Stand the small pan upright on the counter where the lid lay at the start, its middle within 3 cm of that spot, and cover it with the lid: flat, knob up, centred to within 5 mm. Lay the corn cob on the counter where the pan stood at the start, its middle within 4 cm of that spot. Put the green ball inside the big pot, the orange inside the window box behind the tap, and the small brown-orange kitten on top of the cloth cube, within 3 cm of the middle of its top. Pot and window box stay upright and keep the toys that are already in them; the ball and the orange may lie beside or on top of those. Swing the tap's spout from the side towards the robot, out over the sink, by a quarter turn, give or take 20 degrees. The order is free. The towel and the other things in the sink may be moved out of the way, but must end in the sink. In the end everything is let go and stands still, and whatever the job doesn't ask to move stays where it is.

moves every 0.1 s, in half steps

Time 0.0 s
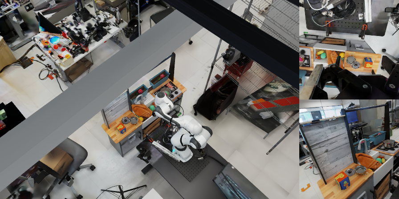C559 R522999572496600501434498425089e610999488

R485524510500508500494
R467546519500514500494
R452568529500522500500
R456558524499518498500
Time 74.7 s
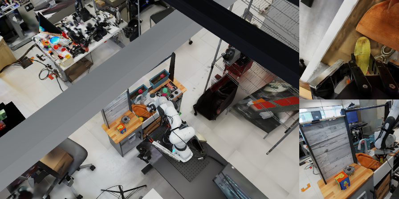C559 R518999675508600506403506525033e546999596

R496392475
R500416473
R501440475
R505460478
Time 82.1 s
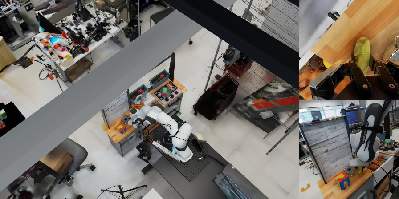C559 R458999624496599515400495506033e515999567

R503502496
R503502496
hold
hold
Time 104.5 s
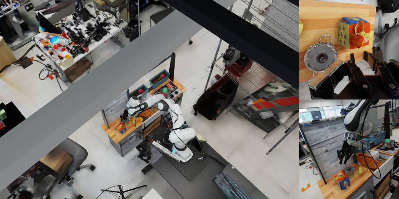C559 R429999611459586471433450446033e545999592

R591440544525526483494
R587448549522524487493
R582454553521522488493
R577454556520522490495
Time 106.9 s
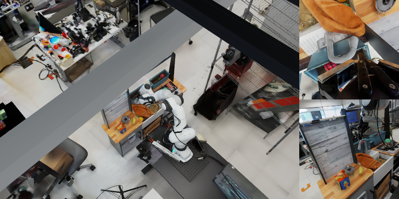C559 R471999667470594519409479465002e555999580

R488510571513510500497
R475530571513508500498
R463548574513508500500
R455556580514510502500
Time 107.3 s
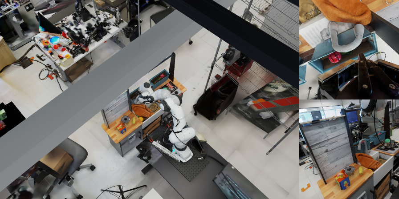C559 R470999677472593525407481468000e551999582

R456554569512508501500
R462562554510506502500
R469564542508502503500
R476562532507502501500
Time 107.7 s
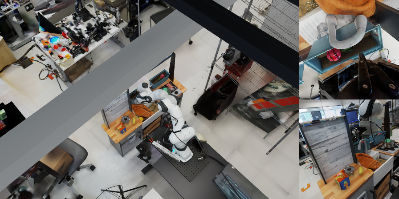C559 R467999683473592529406482470000e547999585

R482558527507502501500
R482550522507502501500
R482544518507500501500
R483540515505500502500
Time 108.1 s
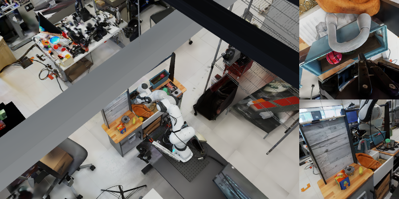C559 R466999685473592529406482471000e545999587

R485538514505500502500
R487536513505500502500
R487536513507500501500
R487532511507500501500
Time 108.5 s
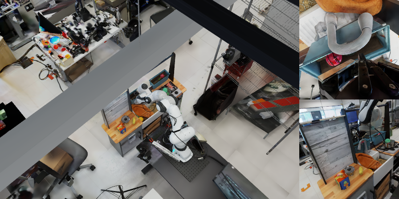C559 R466999686473592530406482471000e544999588

R487528509
R487522506
R489520505
R490518507
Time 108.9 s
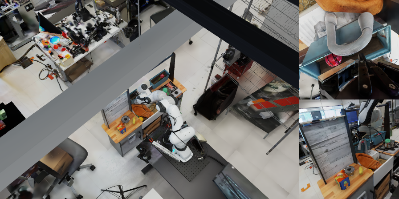C559 R465999686473591531406482471000e543999588

R492518506
R491518504
R493514504
R496506502
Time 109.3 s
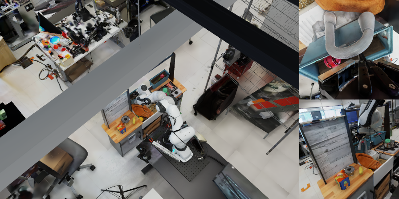C559 R464999687473591532406482470000e543999588

hold
R501496502
R503494501
R502496499
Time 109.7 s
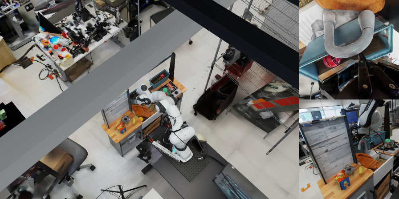C559 R464999687473590533406482470000e543999588

R503498496
R503500496
R503500496
R503500496
R503500496
R503500496
R503500496
R503500496
R503500496
R503500496
R503500496
R503500496
R503500496
R510498479
R517498462
R526496449
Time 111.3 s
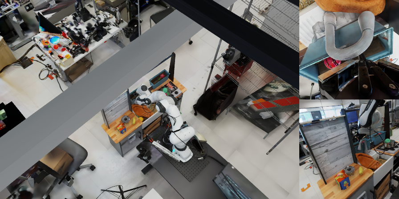C559 R465999686473591532406483470000e543999588

R532494439
R541496435
R546496435
R553494445
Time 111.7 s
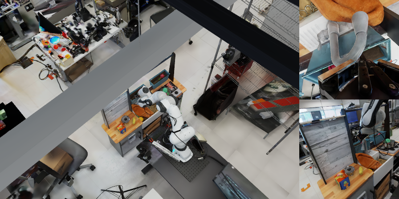C559 R469999678473591532406483470000e545999586

R559494448
R565494461
R568492471
R566490485
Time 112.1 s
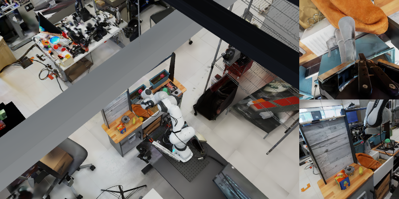C559 R478999674474591532406483472000e547999584

R559488493
R548488498
R515474486
R488462472502496504500
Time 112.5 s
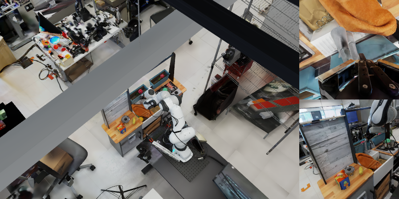C559 R485999673475591532405484473000e551999584

R478464473502496504500
R478470478
R487482487
R494490492
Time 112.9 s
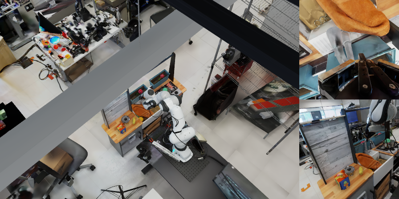C559 R483999671474591532406484471000e551999582

R496494496
R496494496
R494492496
R495492498
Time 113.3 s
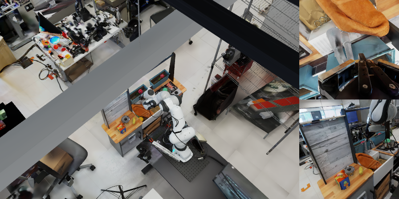C559 R483999670474591532406483471000e551999582

R495494498
hold
hold
hold
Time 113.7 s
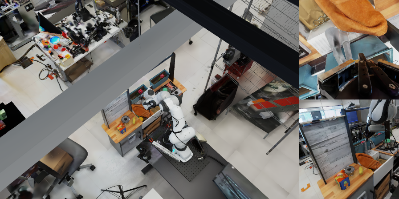C559 R482999670473591532406483471000e551999581

hold
hold
hold
hold
R496512473495504503521
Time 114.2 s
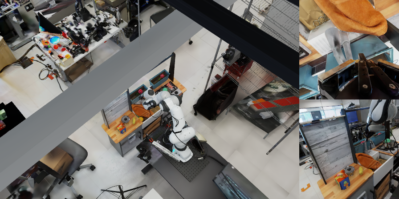C559 R482999670473591532406482472002e551999582

R493522445487508504521
R492532421481512507518
R495544418480514505528
R501554421480514505520
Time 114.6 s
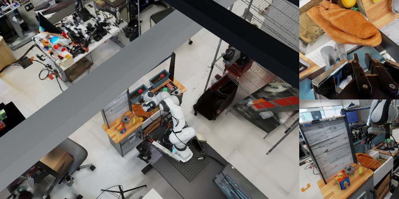C559 R481999659472593525405477478027e551999582

R505564428482514504518
R505576442482516504522
R504588453482516504514
R502598463481516507513
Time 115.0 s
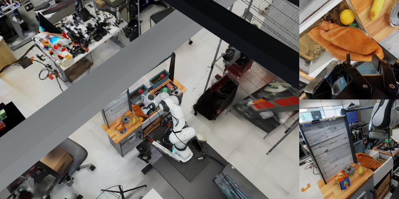C559 R482999649472594518404474487054e550999583

R499574480487512506500
R498578487483516506506
R496584493479520506506
R491582496476520505505
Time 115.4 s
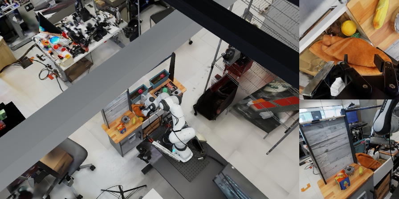C559 R484999644471595512404471497061e552999588

R490596498469524504500
R490604498464526504500
R487582506470520504500
R487588506469522504500
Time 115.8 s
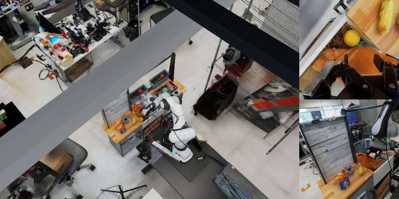C559 R484999642470595501405470511060e554999593

R487588506468524503500
R487576506471522501500
R483574506479516502500
R480568505485512501500
